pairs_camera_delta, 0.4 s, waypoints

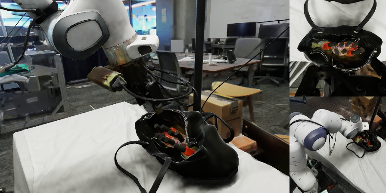R 18 35 589, 37 79 49, -54 -24 80, 86. Camera 421, -4 -95 -31

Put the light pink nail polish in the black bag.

done
